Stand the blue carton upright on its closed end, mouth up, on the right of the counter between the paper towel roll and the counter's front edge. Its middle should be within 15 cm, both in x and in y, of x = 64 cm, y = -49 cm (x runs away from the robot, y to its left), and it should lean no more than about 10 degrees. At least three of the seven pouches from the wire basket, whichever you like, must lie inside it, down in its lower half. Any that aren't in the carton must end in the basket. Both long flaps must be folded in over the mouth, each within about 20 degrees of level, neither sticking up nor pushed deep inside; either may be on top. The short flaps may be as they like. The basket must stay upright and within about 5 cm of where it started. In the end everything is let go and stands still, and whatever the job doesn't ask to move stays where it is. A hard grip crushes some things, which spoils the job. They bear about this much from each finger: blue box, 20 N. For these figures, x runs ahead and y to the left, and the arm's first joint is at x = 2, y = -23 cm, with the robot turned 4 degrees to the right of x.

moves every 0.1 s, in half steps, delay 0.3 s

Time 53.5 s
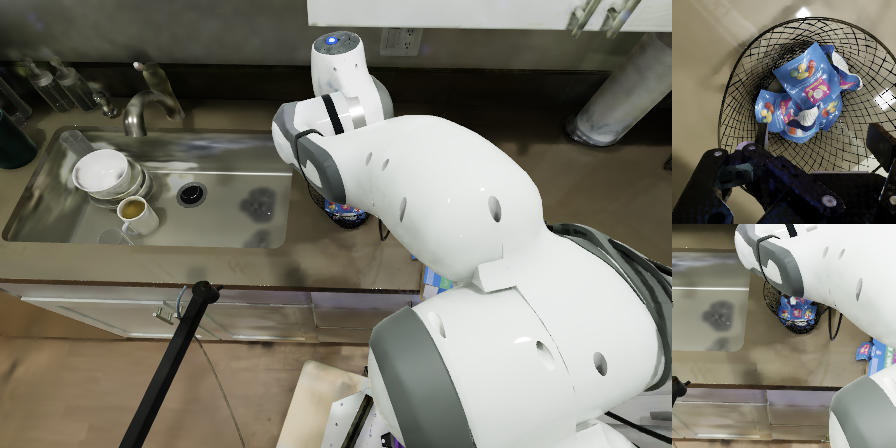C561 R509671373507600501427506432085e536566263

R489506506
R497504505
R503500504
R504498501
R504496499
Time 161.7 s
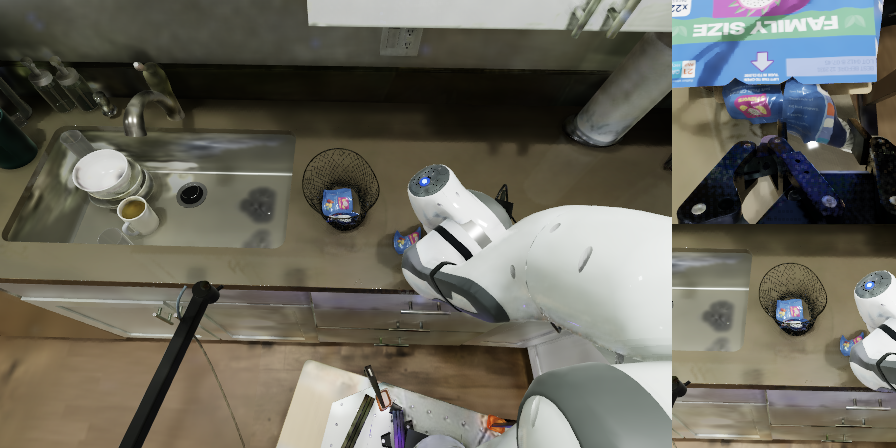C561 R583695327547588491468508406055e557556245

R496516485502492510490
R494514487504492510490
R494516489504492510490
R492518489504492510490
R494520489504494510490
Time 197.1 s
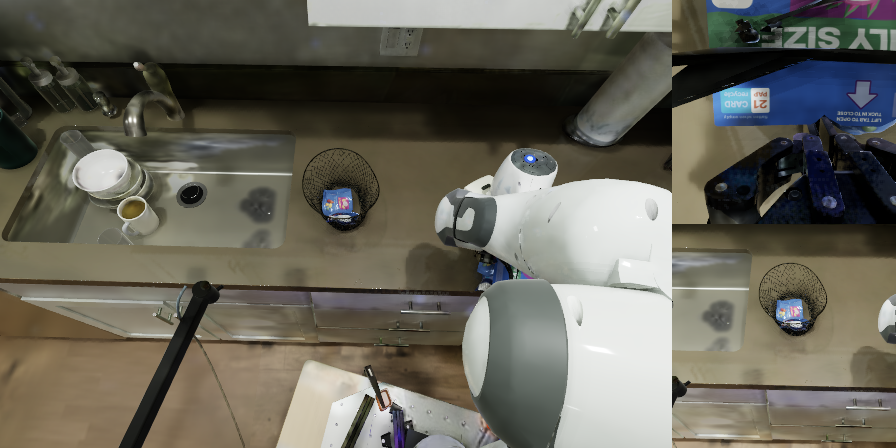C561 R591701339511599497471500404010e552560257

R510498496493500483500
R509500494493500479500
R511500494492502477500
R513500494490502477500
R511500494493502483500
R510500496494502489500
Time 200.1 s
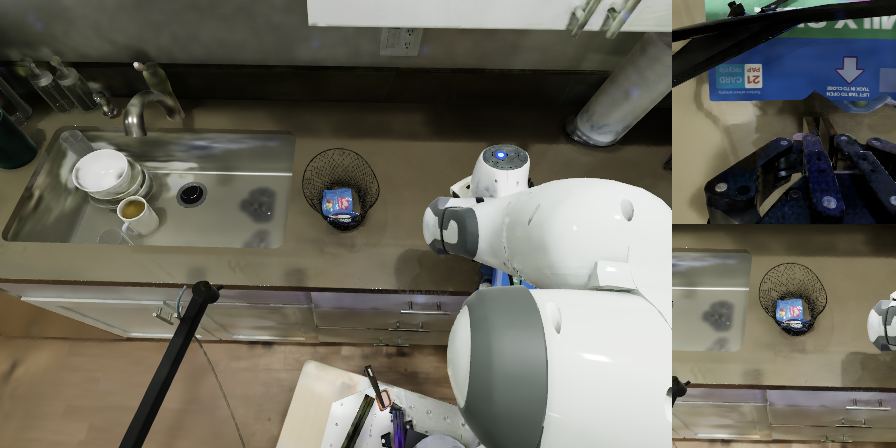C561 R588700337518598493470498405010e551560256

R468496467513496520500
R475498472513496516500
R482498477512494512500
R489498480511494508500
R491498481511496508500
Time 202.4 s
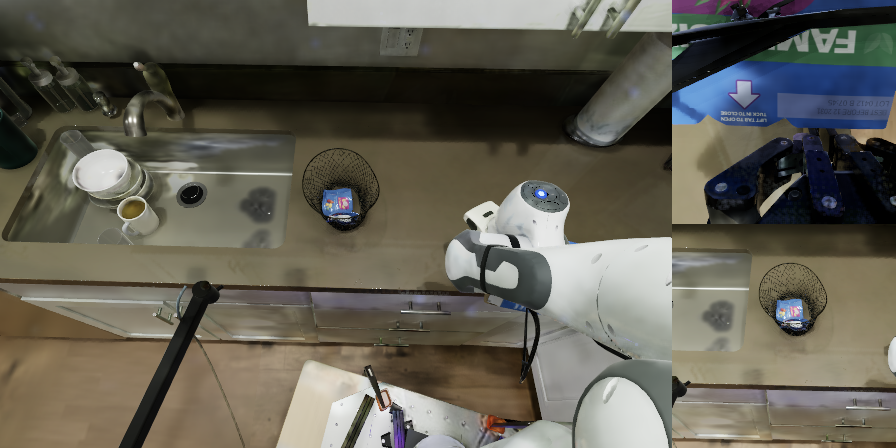C561 R586701323508600497472500404010e564555241

R515496494489504471500
R518496497490504473500
R516496499493504479500
R516496501494504485500
R515498504494504489500
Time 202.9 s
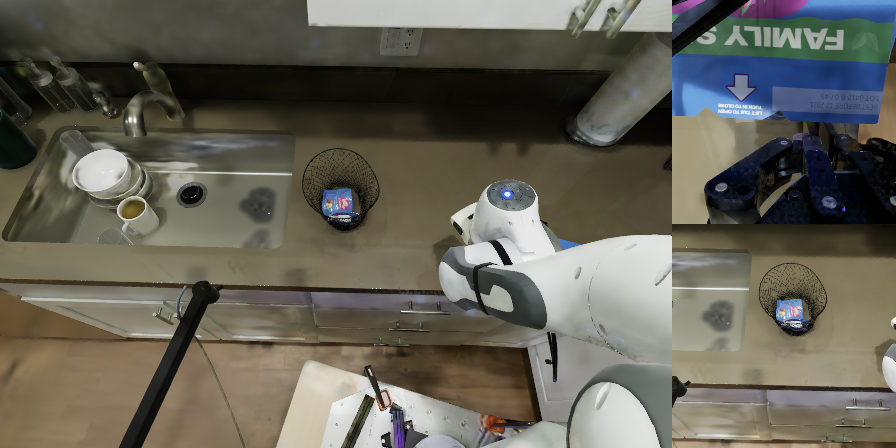C561 R587701321522597494473500404010e563555242

R515496504494504491500
R513496504497502492500
R511498504497502492500
R509498503497502494500
R507500503
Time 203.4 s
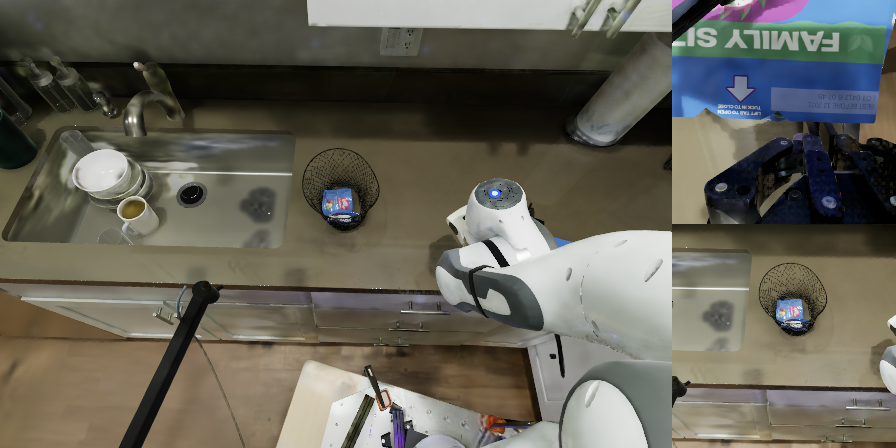C561 R588701321525596493472500404010e563555242

R504500501
hold
hold
hold
hold
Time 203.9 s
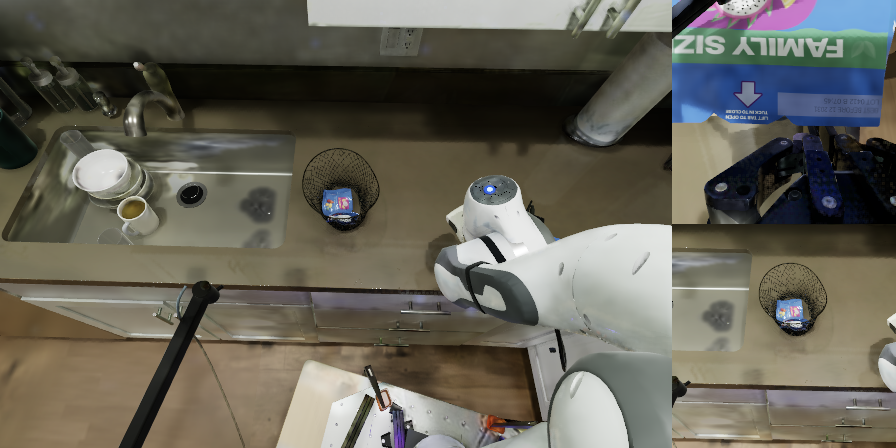C561 R589700322528595491471499404010e561556244

hold
R480492503502500500500
R465484508504502497500
R457478507511506490500
R456474505518512485500
R461476498527516480500
R466480487533520479500
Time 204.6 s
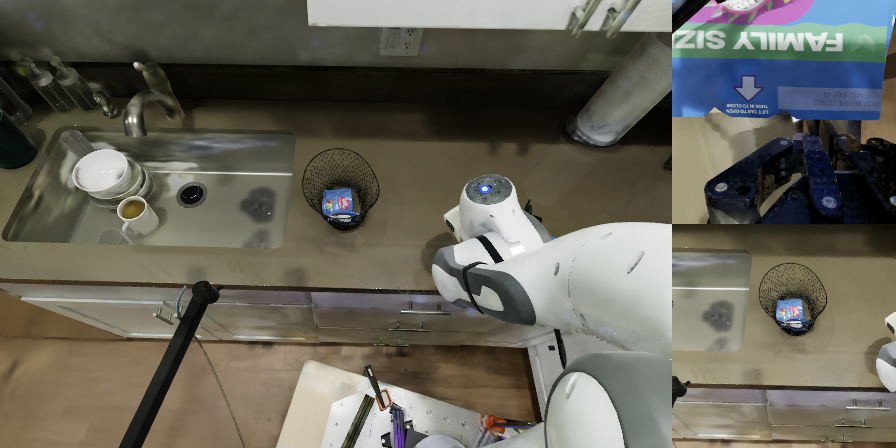C561 R587700323530595491470501405010e561556244

R468486477535522476540
R471486472537524476540
R473486472539526476540
R476486473538526474540
R478488473538524474540
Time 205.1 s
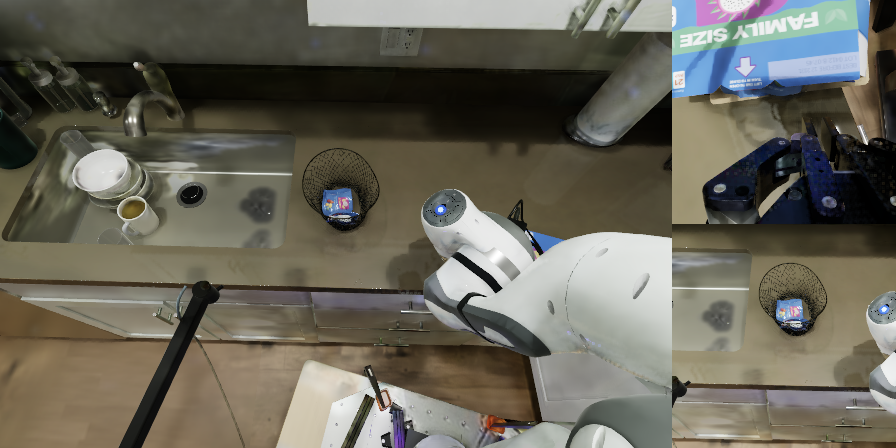C561 R583696324548587505462526411022e562555239

R478488475536524472540
R478490475536522474537
R478492475534522472528
R480498479525516480519
R481502481523516478509
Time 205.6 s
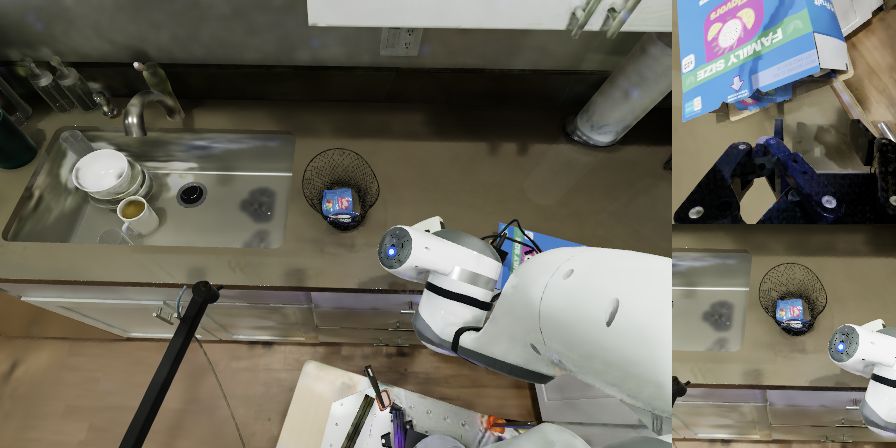C561 R580693321566573516456554428070e560554238

R483502480525516476500
R485504484521512480500
R486508490512506488500
R491508495505502493500
R495506497
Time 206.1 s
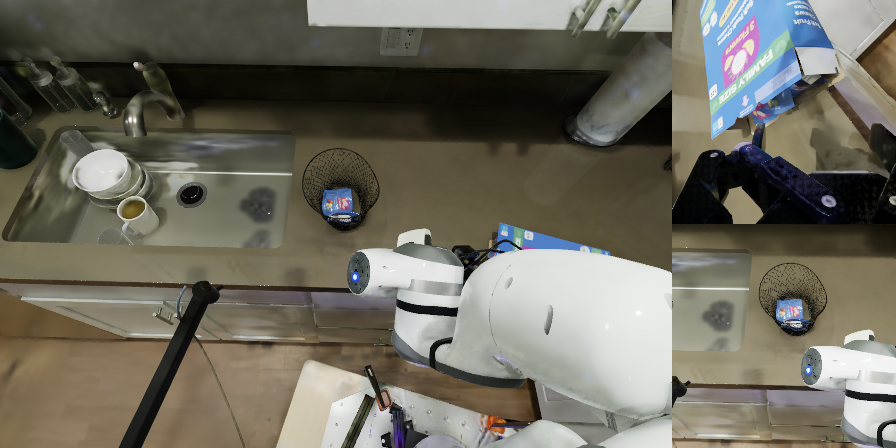C561 R578690319578560519458572445088e555555240

R495506497
R495506495
R495506495
R497506494
R499504496
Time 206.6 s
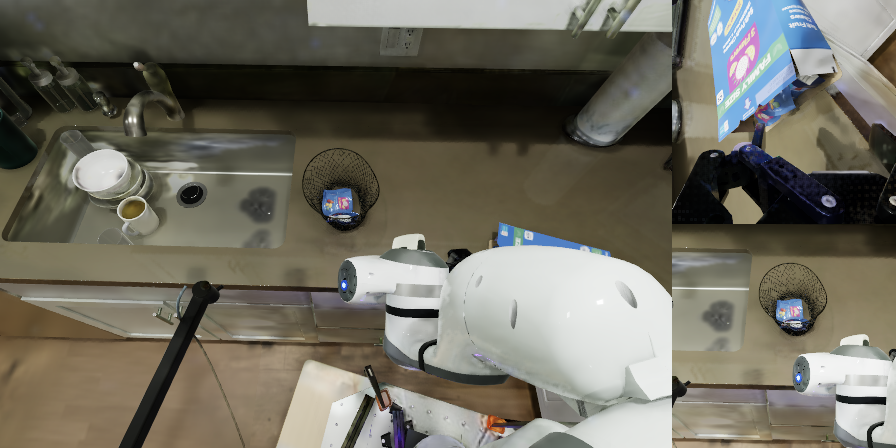C561 R577691319580557520459575448088e553555242

R501504496
R504502497
hold
hold
hold
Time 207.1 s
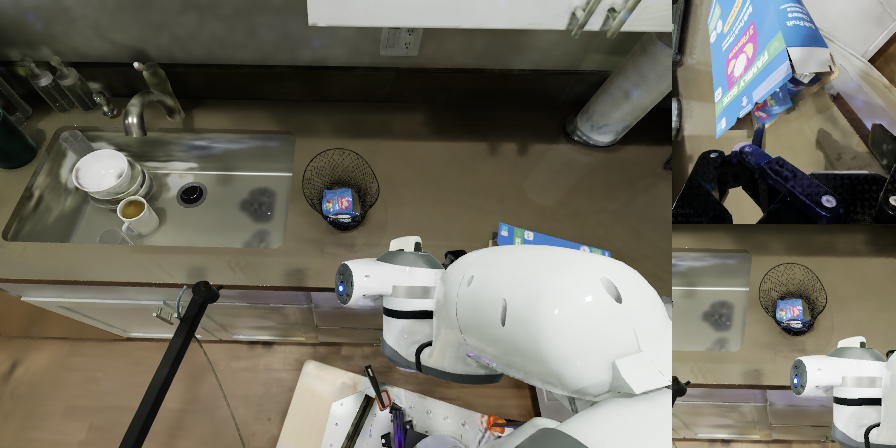C561 R577691318580556520461575447088e552555243

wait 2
R516504483511504490500
R535508466521506478500
R551512449529508467500
R558516442532508460500
R556516443534508456500
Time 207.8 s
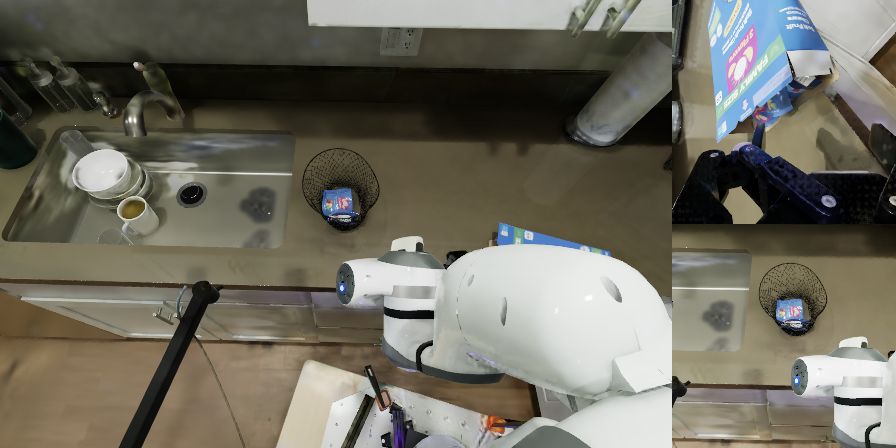C561 R579691317582553520461578451088e550556244

R556514447536506456500
R558514456534500456500
R563514464534494458500
R569510475531484463500
R574506484529476465500
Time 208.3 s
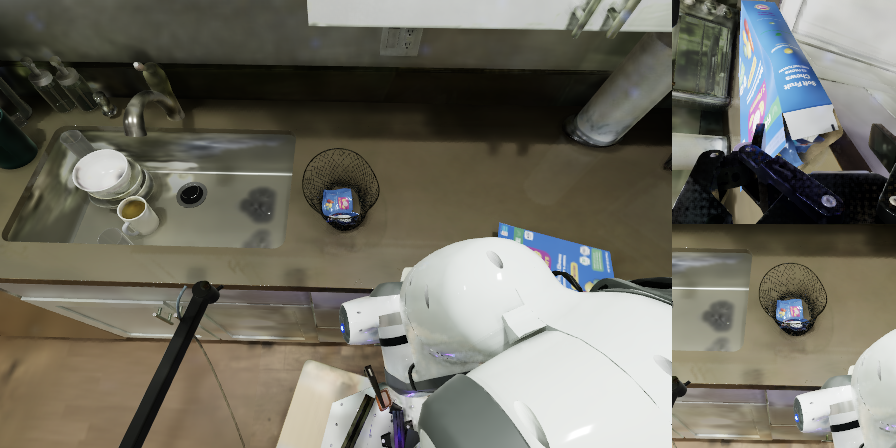C561 R591693306594527522480594472088e539561254

R578502496524470470500
R577500502520468475500
R561502502513474482500
R554504506508480489500
R546504507505484491500
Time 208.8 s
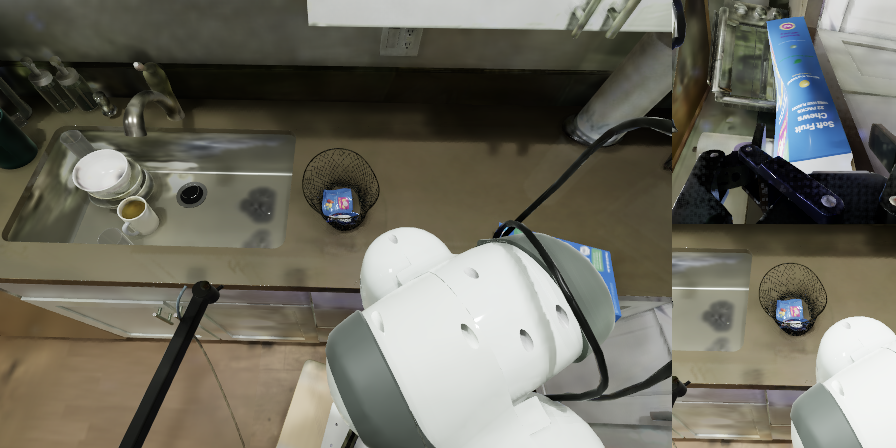C561 R604692304593501537503599490088e526572267

R544504507503488493500
R537504502501492496500
R533506501
R529508502
R529508502
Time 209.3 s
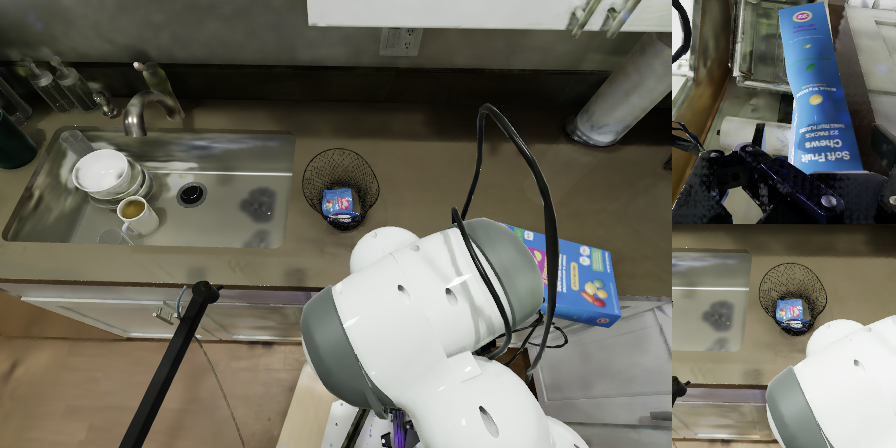C561 R612691306588492547511599496088e522580274

R529508502
R529508502
R529510502
R524512498
R519512495
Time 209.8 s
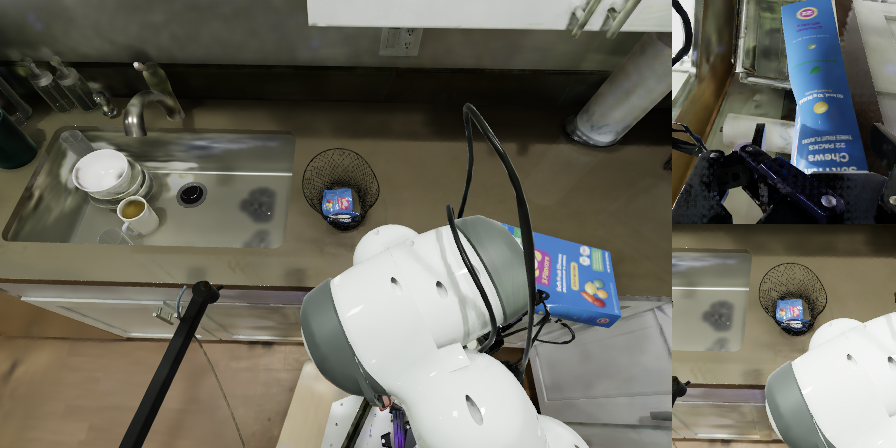C561 R615691308587491548512599496088e521582276

R515514494
R513514492
R511514492
R511512492
R511512492
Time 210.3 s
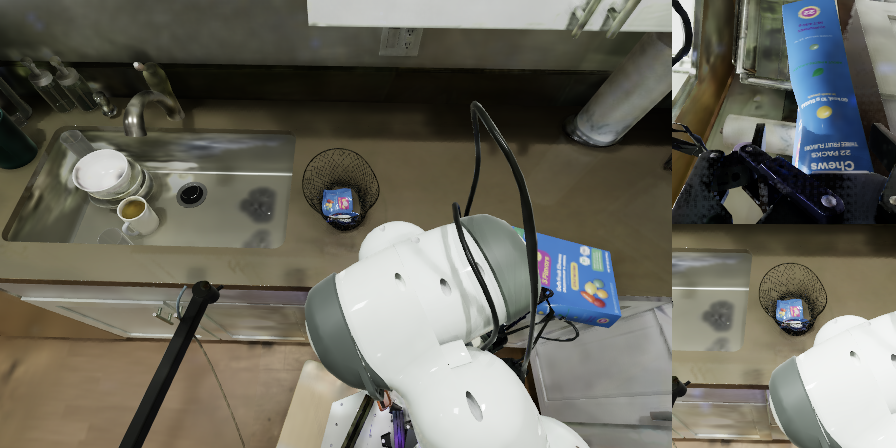C561 R617691308587491548512599496088e523582277

R505512493
R501510496
R496508499
R494506501
R496504501
hold
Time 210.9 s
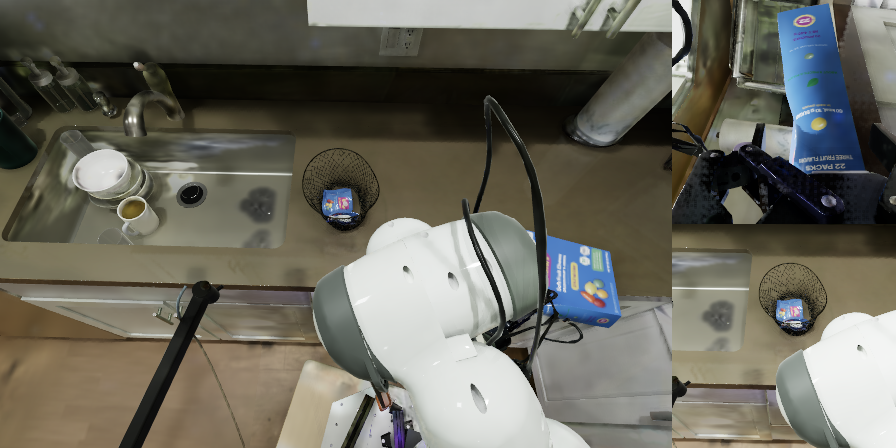C561 R618692307588492547511599496088e524582278

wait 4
R499500496
R497502494
R497502496
R497500496
R497500496
R497500496
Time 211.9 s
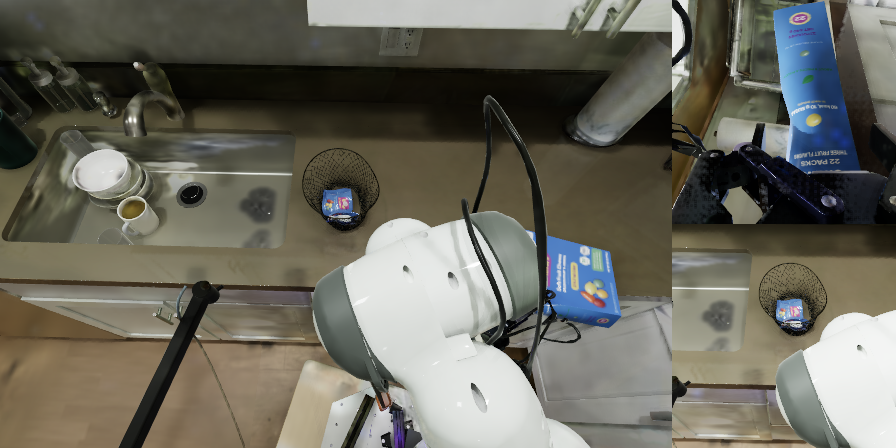C561 R618693307588493548511599495088e524582278

R497500496
R497498496
R499498496
R499498496
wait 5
R498498502502498500460
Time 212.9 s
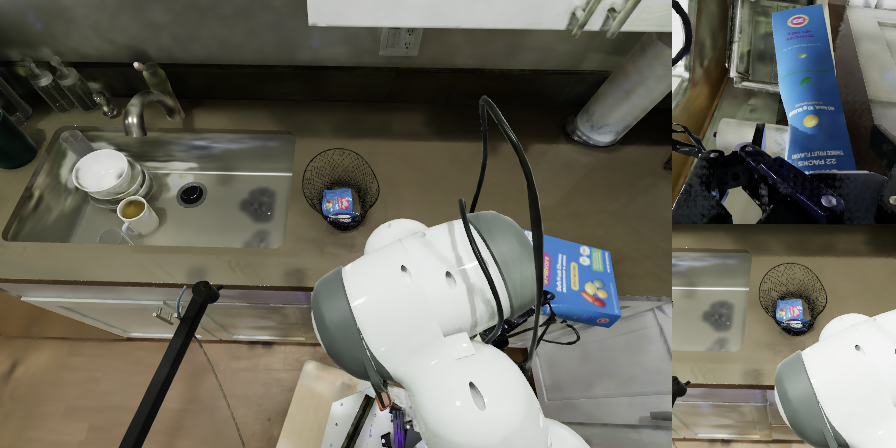C561 R618693307588493547511599495088e524583278

R498498502502498500460
R498498502502498500462
R498498502500498498473
R498498502500500498483
R498496502500500498493
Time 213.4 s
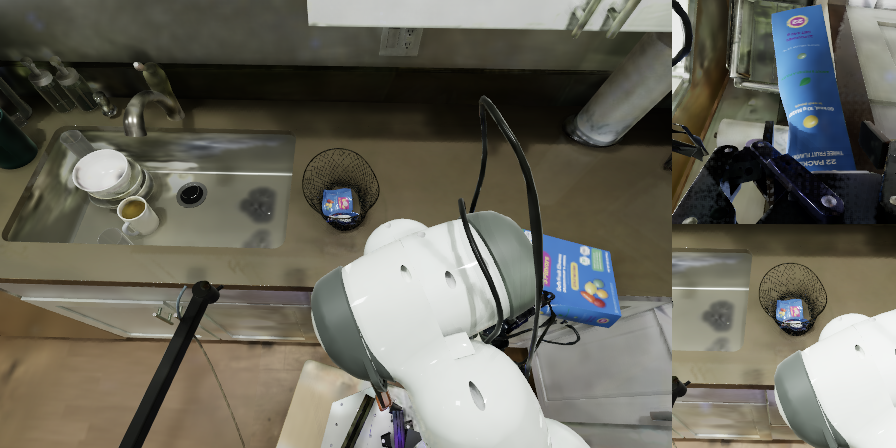C561 R618693307588493547510599496065e524583278

R498496502
R498496502
hold
hold
hold
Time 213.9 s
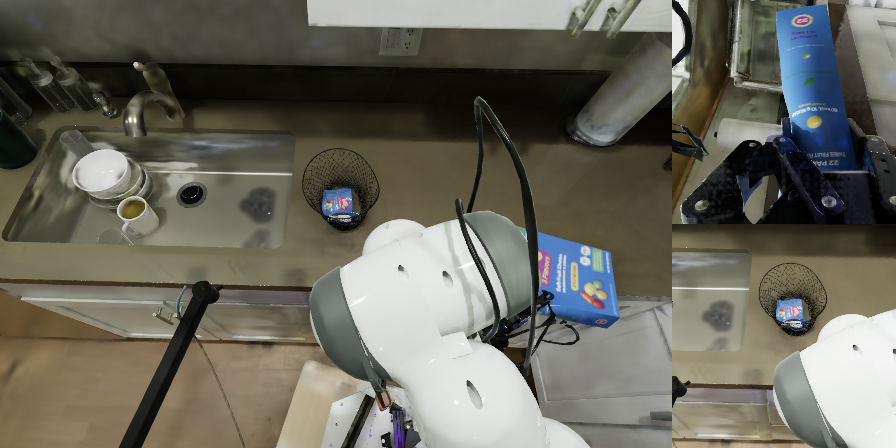C561 R617693307588492547511599496048e523583279

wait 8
R503490506501500504500
R504482514503500508500
R505472519504500514500
R508466525504498515500
R504462528503500520500
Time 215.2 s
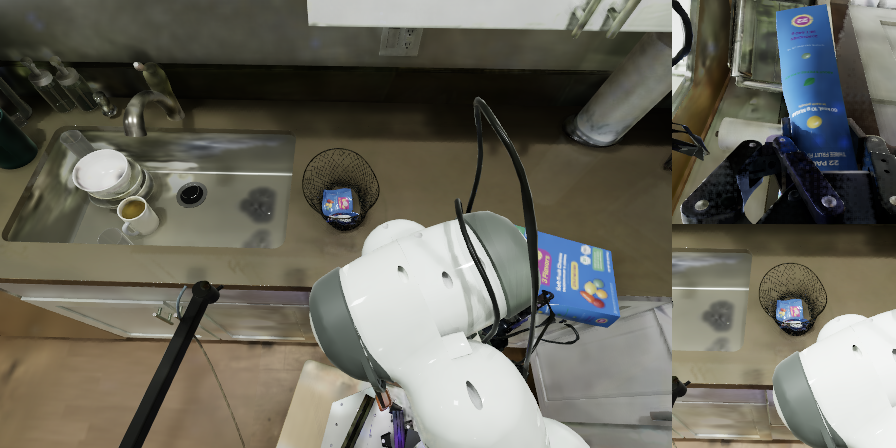C561 R617692307588492547511599496048e524582278

R502462528501504522500
R495464533500508524500
R492466540498510527500
R487468547498512527500
R486470555498512527500
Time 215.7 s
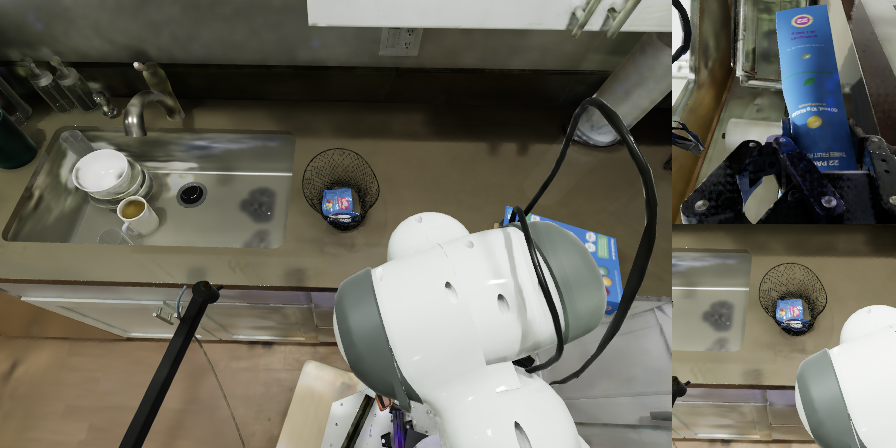C561 R618686313588494546507600500048e531574272

R488476563500512524500
R490480566502514524500
R493488572501514520500
R494494578501514518500
R496500580501514516500
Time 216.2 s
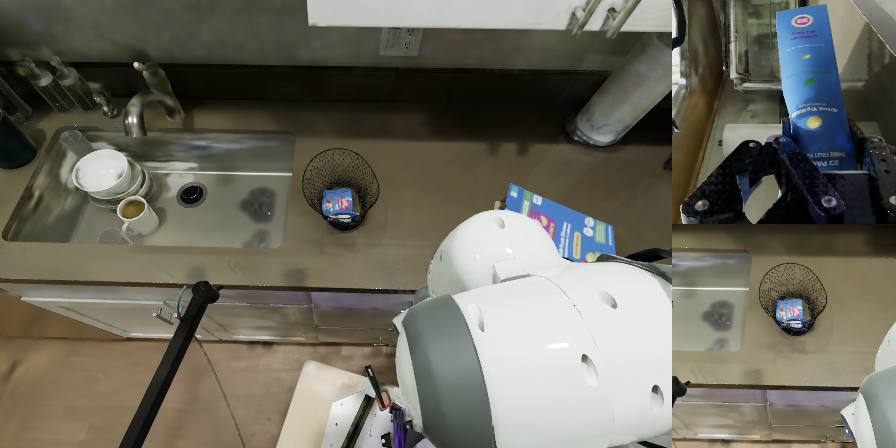C561 R615679323591503541497600500048e541563261

R498506575502512514500
R501510569502510510500
R504514548499506508500
R503518542499504506500
R504518536499504506500
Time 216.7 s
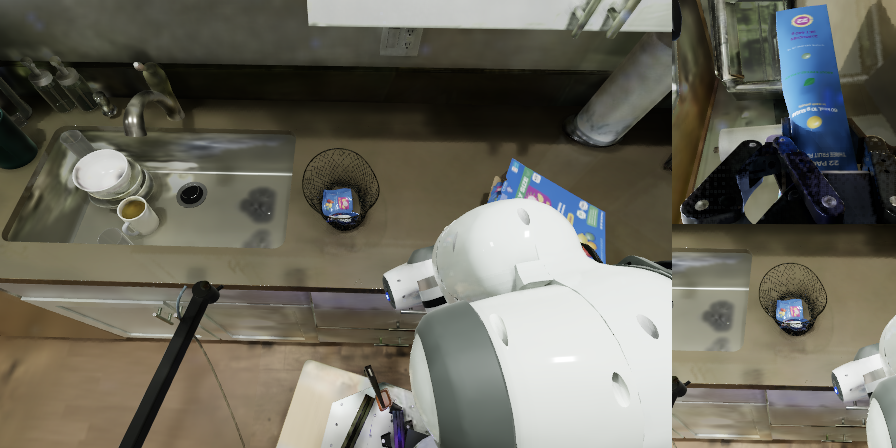C561 R612675336594510533489599503048e543562259

R504516536499502506500
R504516536
R505516534499502504500
R505516530499504504500
R505516530499504506500
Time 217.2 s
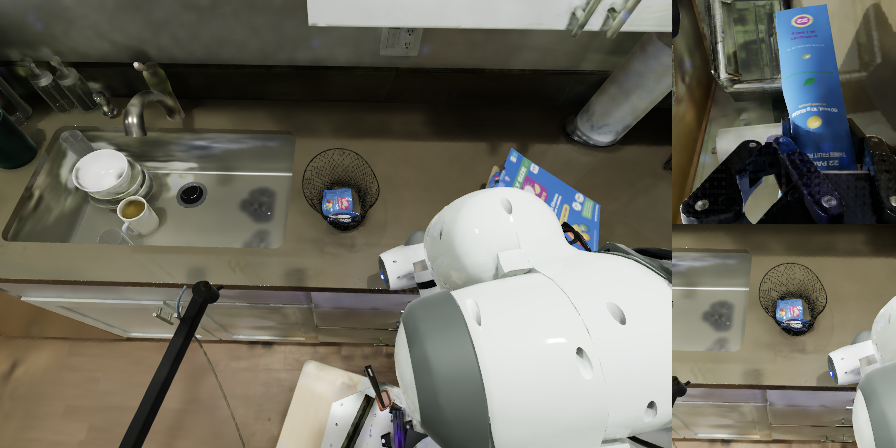C561 R610675342595511531487599504048e541564262

R505514530499502506500
R506514525
R509514517
R510516513
R510516511
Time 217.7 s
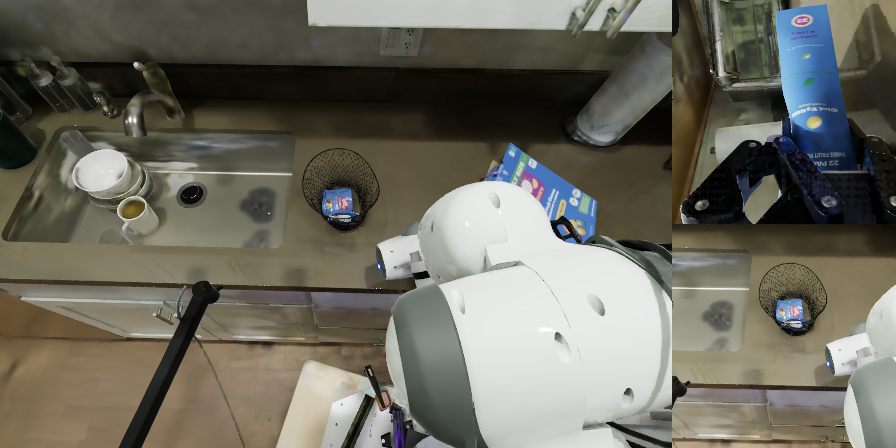C561 R610675346595512529486599505048e540565264

R508516511
R508514511
R507512509
R505508507
R503504506
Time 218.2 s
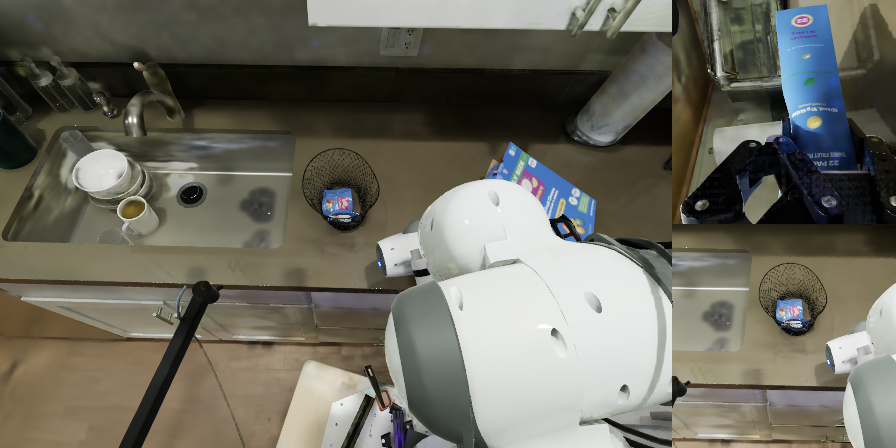C561 R610676346595513529485599504048e540566265

hold
hold
hold
hold
hold
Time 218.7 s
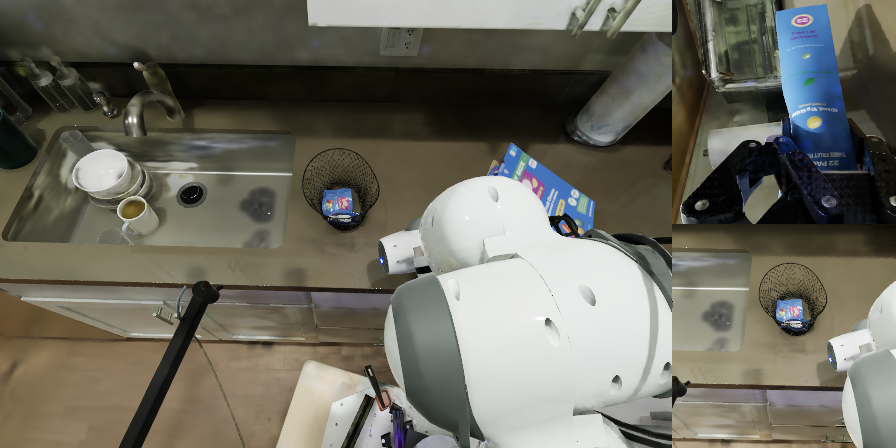C561 R611678347595514528484599504048e540566266

R508502497506498511500
R517508491514498524500
R524494488520502535500
R531478481525506541500
R531462477527510544500
R527456476530512546500
R522458474530514546500
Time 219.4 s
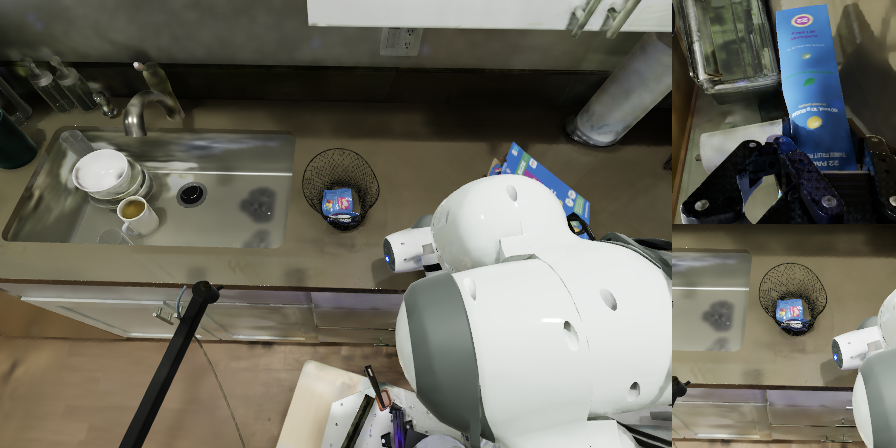C561 R614679349593523529474596509048e544564262

R518462473531516544500
R516470473531518542500
R514476472531520542500
R511484470529522542500
R511488470529524542500
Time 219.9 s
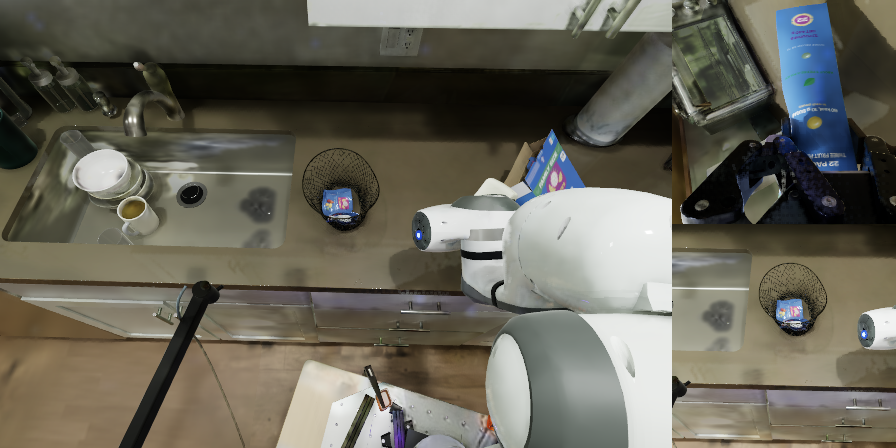C561 R619671349588539528455586525048e555558251

R509492470531524542500
R508494472531524542500
R506498473533524539500
R504502473533526539500
R500506474534526537500
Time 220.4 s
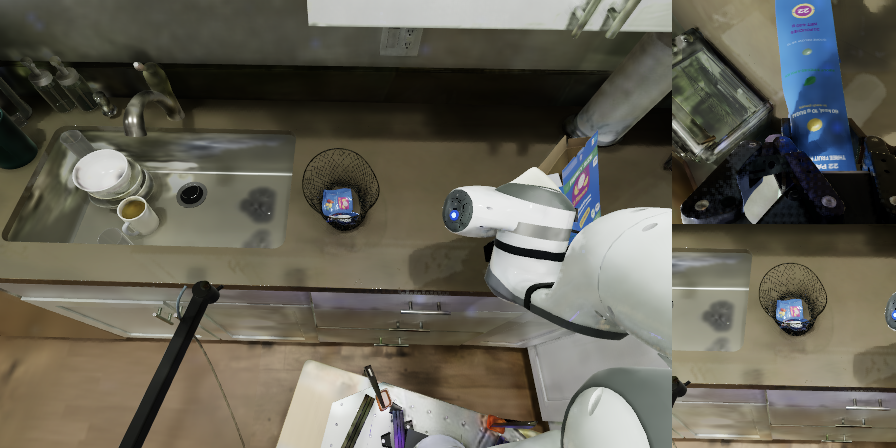C561 R625666346581553525441566547048e564555240

R498510472534528535500
R493516471534528535500
R491518469534528535500
R489522469536528533500
R487522470536528533500
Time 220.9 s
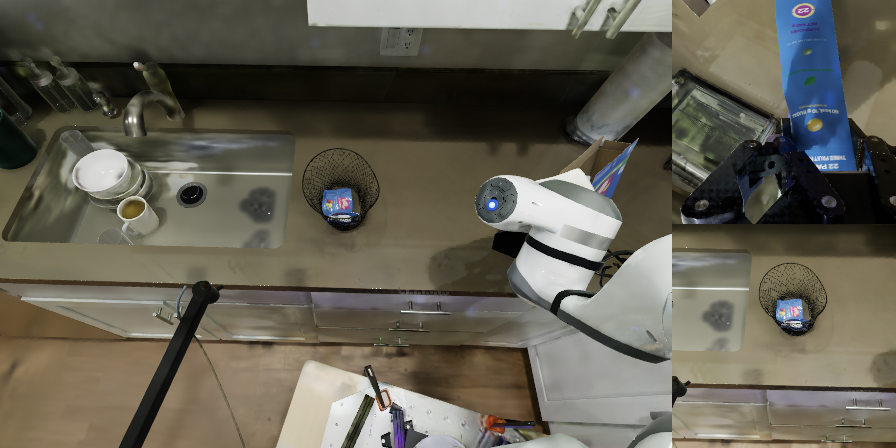C561 R628664344574562526439546565048e568555233

R483526470535528531500
R481526471537528531500
R480524475528520522500
R481520481517512516500
R483518484510506511500
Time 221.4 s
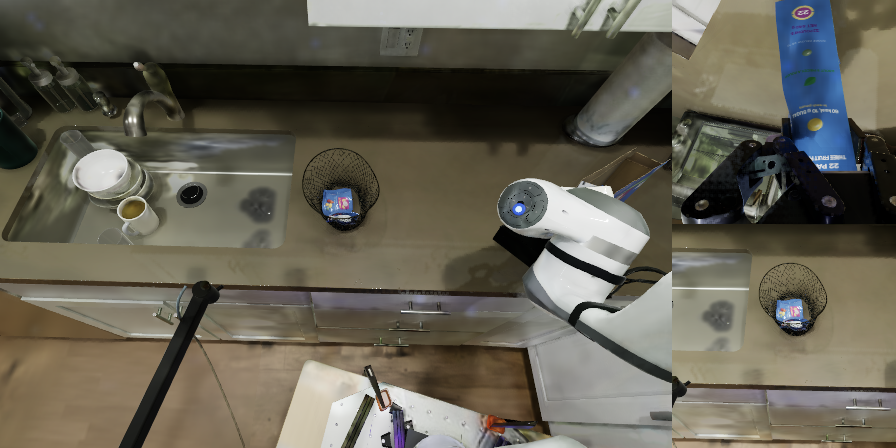C561 R629665341568568528447519583048e570555228

R484516488506504509500
R486514488505502507500
R486514488503502508500
R488512490503502506500
R491508493
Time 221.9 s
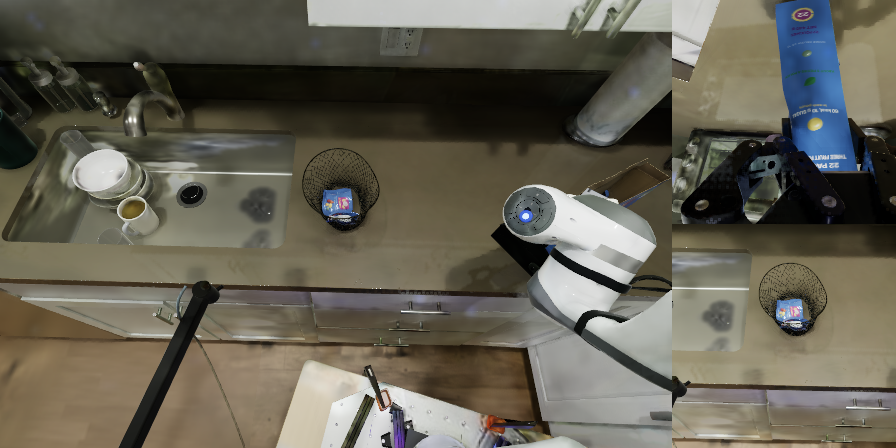C561 R629666340566569529450511586048e571555226

R494504499
R496500501
R497498505
R499498504
hold
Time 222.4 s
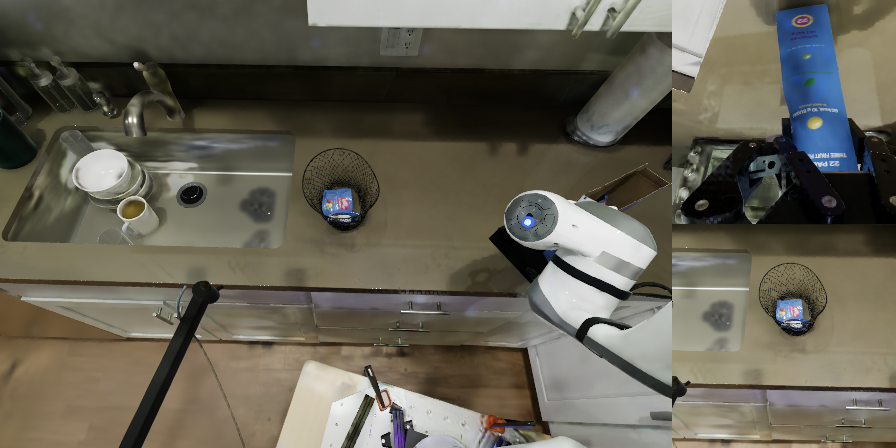C561 R627668338565570530451509587048e572555225

hold
R504498501
R504498501
R504498501
R504498501
R504498501
R504498501500500498540
R504498501500500498540
R504498501500500498538
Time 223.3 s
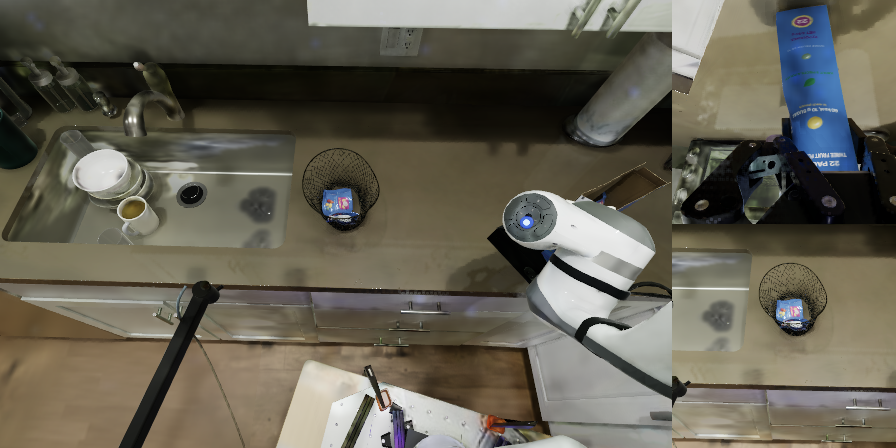C561 R627668339564571530451508587048e572555225

R502500500500500498528
R502502498498500500518
R500502498498500500509
hold
hold
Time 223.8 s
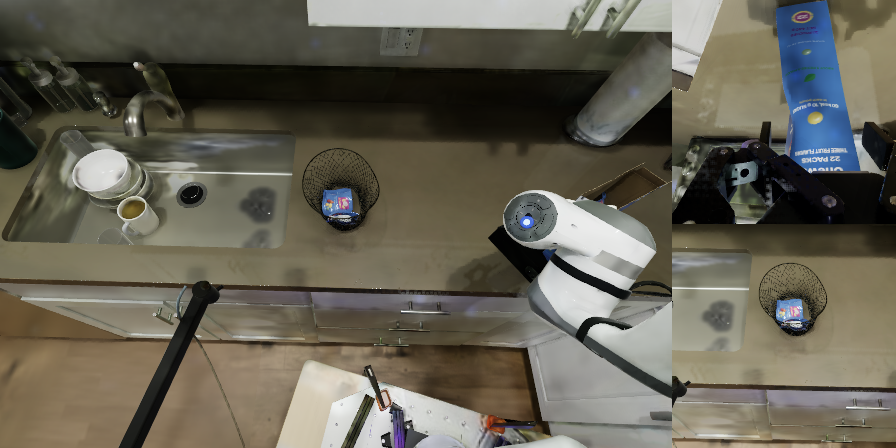C561 R627667339565570530450509586084e572555225

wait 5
R485486492
R472470486
R461446484497500507500
R452428479496500513500
R452410477494500523500
R455396475491500532500
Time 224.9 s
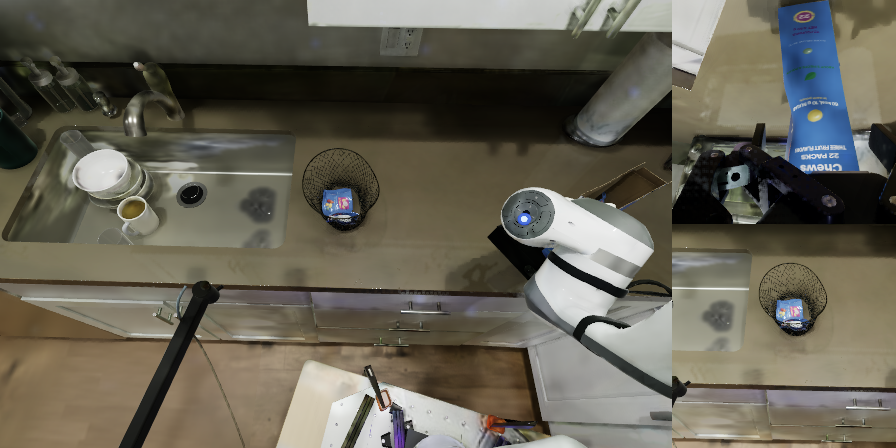C561 R626665339565570528451510587088e573555222

R467390481490500536500
R476386490488500538500
R496398501488500540500
R512410512486502543500
R541430526485502543500
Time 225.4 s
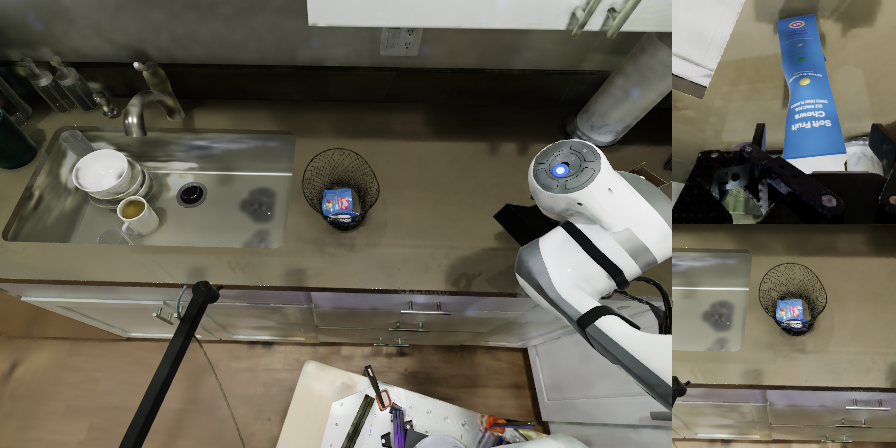C561 R619649336552583521452508587088e579558210

R561444537483504543500
R576456545482504539500
R579462548483506533500
R572464547486506525500
R554468536490504512500
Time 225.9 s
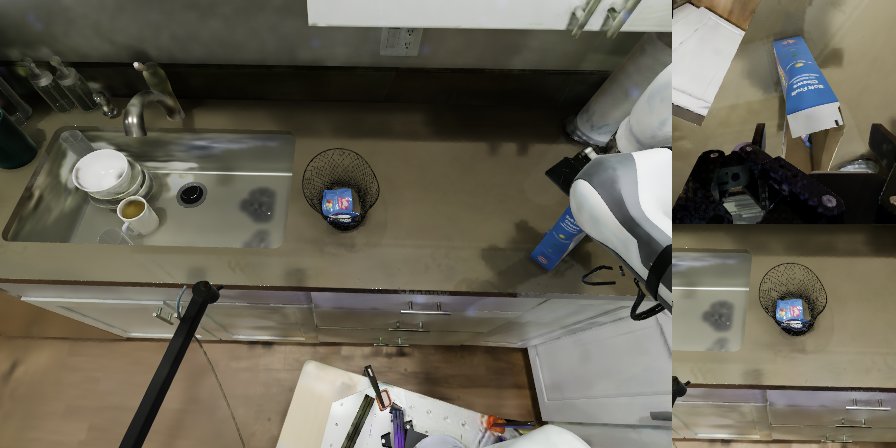C561 R623638338523597512451501587088e584559213

R547468531489504506500
R542472524491504506500
R544474519491504506500
R545472515492504503500
R540472512492504501500
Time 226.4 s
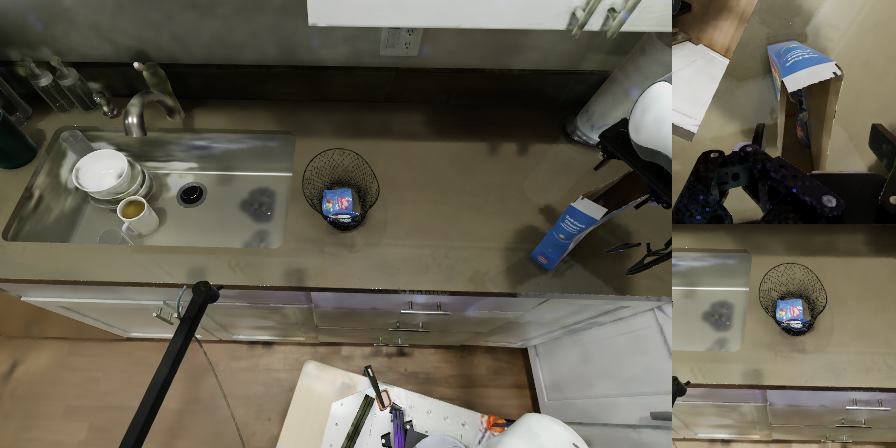C561 R631636343508600506452499588088e582558227

R536470510494504501500
R530472509496504503500
R530478507497504507500
R531486503497504507500
R527492504499506506500
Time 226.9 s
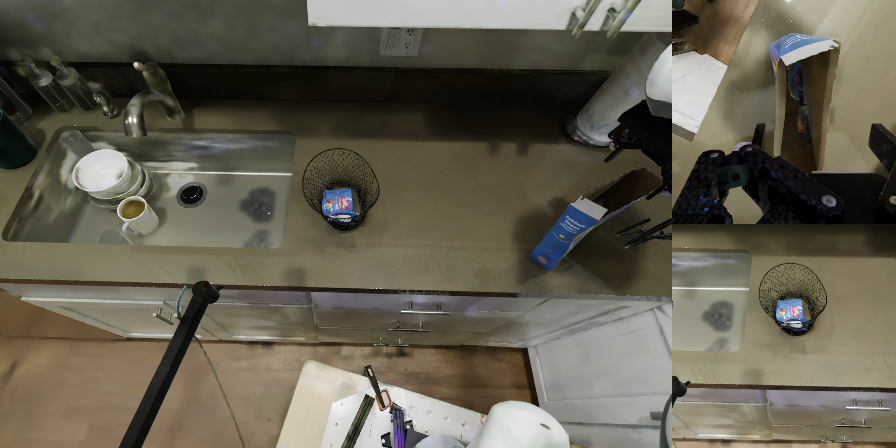C561 R635634346503600501452501588088e578557239

R523496504501506504500
R519496505502508502500
R519494503502508500500
R516492501500508498500
R514492502500506498500
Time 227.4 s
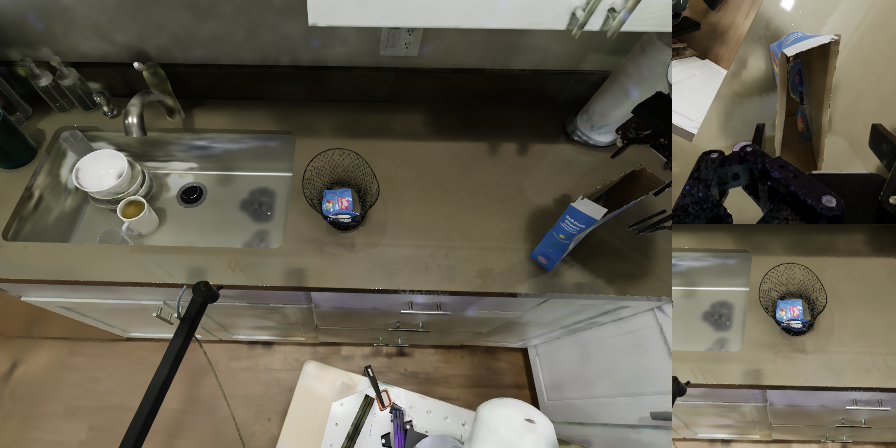C561 R637633347499600499451500587088e584559240

R509494503
R504498501
hold
hold
hold
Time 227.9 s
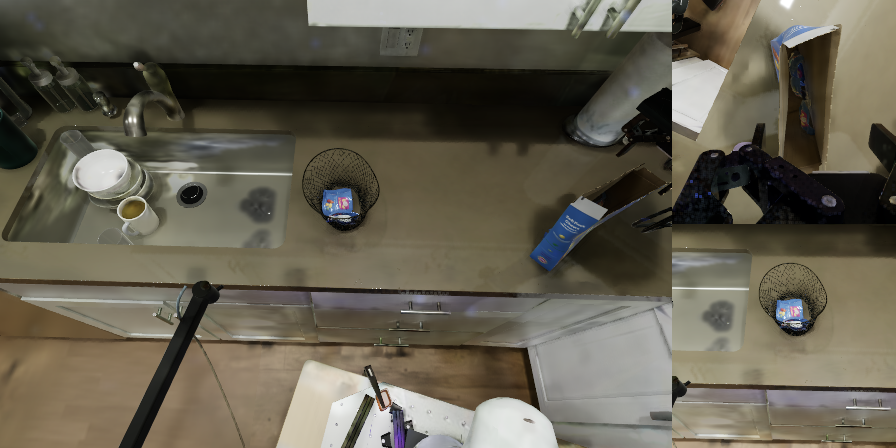C561 R639632347500600499454500589088e586560239

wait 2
R520502509
R539506518
R535508519
R538512524
R539514526
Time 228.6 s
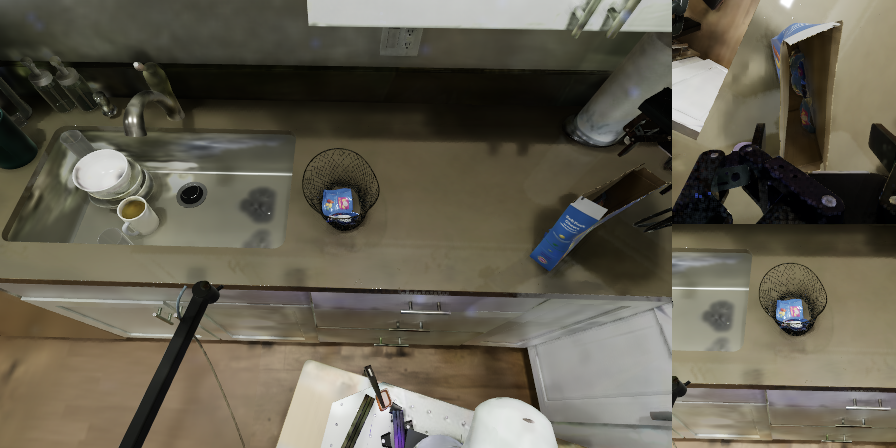C561 R641632347501600499454501589088e587561240

R539510528
R528506524
R524502523
R521500519
R521498517
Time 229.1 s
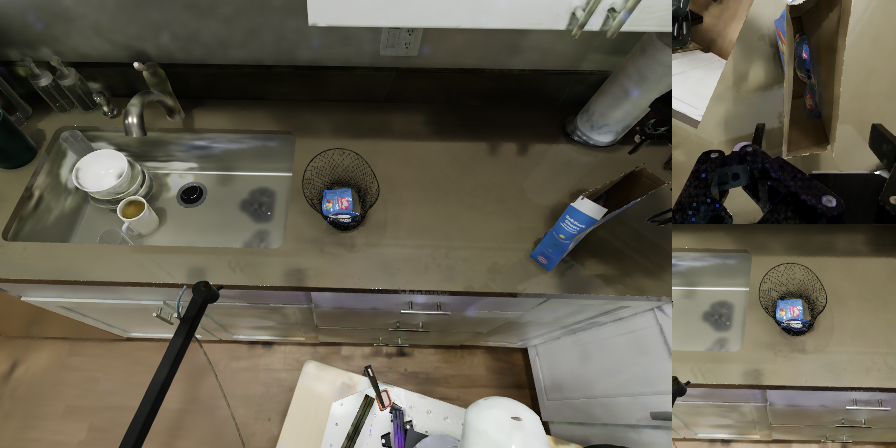C561 R648634351501600498454502589088e596566242

R521498517
R521498515
R521498515
R521496515
R514494514
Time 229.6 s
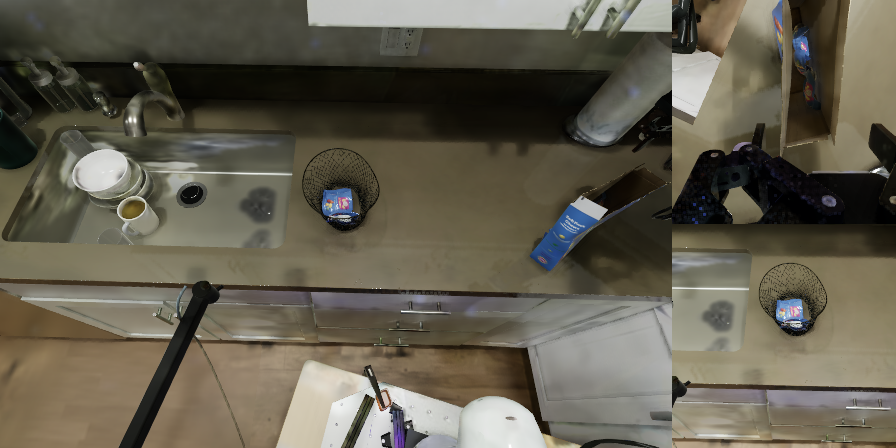C561 R651636353500600498454501589088e600569244

R510494511
R506492509
R505492505
R505492505
R505492505
